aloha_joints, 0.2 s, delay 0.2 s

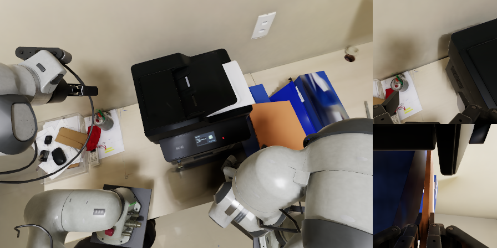R joints 37 16 33 -166 -78 91 89, 283 -257 313, 83 -53 -16, 15 -6 99, 13. L joints 5 -62 6 -160 0 126 8, 354 395 587, 48 -3 -88, -1 -100 3, 88. Camera 71 2 1114, 34 9 -93, 10 -99 -5
[0.090, -1.081, 0.107, -2.801, 0.004, 2.207, 0.143, 0.99, 0.652, 0.286, 0.575, -2.903, -1.366, 1.588, 1.561, 0.15]

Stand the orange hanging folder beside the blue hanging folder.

[0.090, -1.081, 0.107, -2.801, 0.004, 2.207, 0.143, 1.00, 0.631, -0.040, 0.676, -2.922, -0.979, 1.691, 1.184, 0.00]
